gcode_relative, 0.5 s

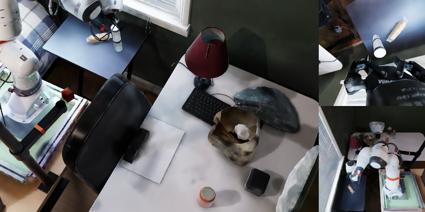R 164 498 56, 11 25 -96, -92 40 0, 87. Camera 907 -527 1541, -20 42 -88, 90 44 0

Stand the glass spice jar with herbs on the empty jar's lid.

G91 G1 X-0.1 Y0.0 Z8.9 A0.0 B0.0 C0.0 S87.6
